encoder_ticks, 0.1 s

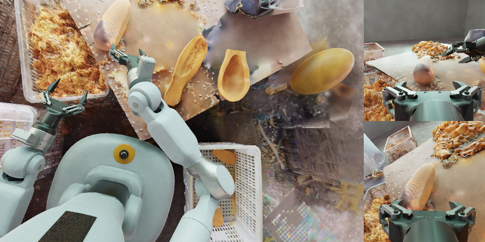R joints -25 67 -29 91 88 -22 39, 621 82 426, 67 48 -57, 26 -87 -43, 99. L joints 104 -78 -33 -128 -11 13 4, 423 212 446, 96 -13 -25, -13 -99 1, 102. Camera 344 -112 1162, 7 -12 -99, 26 -96 14
1767,2815,1721,3088,3053,1792,2495,99,3230,1155,1668,591,1922,2198,2090,102

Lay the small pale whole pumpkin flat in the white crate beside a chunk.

1804,2871,1714,3008,3044,1788,2481,100,3230,1155,1668,591,1922,2198,2090,102
